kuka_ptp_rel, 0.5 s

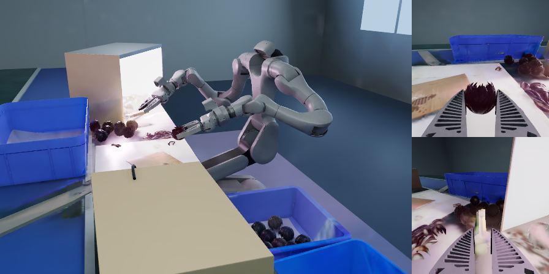R joints -82 -26 21 -132 11 -66 47, 600 -244 91, 79 46 -39, 50 -87 -1, 36. L joints 113 58 -16 -153 -77 34 42, 523 201 91, 92 -17 -35, -18 -98 0, 67. Camera 954 1751 657, -32 -88 -34, -94 34 0

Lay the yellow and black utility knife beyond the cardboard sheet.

R: PTP_REL {A1 3.59, A2 2.20, A3 -6.64, A4 -1.01, A5 -1.42, A6 -2.77, A7 -4.35}
R: GRIP(0.0)
L: PTP_REL {A1 13.82, A2 -6.20, A3 -17.48, A4 -3.48, A5 -3.33, A6 5.54, A7 -4.81}
L: GRIP(25.8)
